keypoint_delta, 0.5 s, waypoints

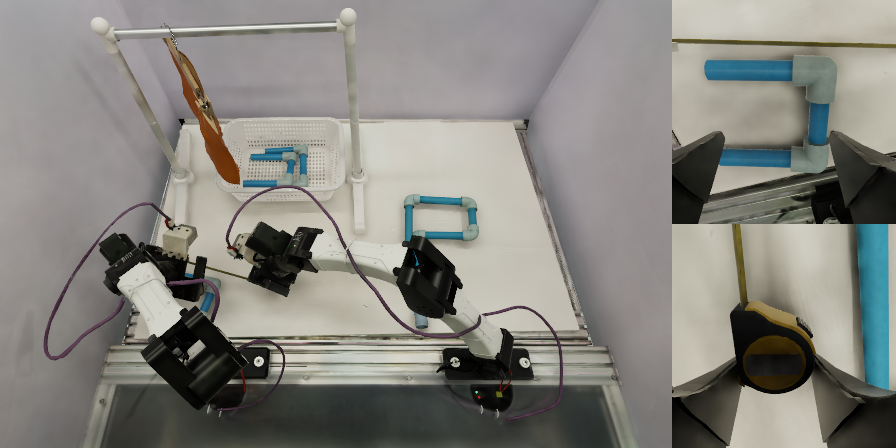R -139 916 358, -43 89 14, 28 -1 96, 54. L -365 882 331, 12 88 46, 97 -1 -23, 86. Camera 967, 0 87 49, 100 0 0

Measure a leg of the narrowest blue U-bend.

R506500504511502516495504471 L499495503499498501509499503
